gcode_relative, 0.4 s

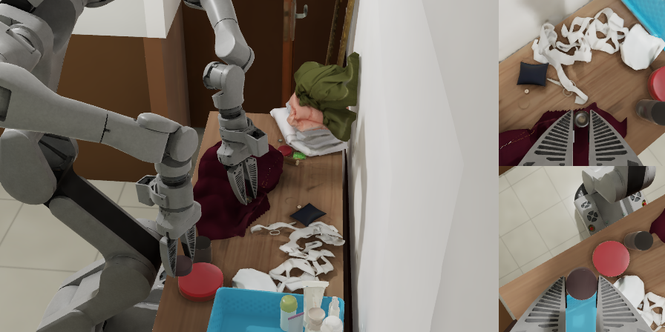R 424 -389 159, 0 0 -100, 40 92 0, 54. L 516 -64 108, 18 -10 -98, -52 -85 -1, 26. Camera 787 -1484 1261, -15 79 -59, 98 18 0

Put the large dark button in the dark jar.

T1 G91 G1 X0.0 Y0.0 Z0.0 A0.0 B0.0 C0.0 S40.3
T2 G91 G1 X-88.1 Y-105.0 Z3.1 A-3.6 B-4.5 C-18.6 S23.9
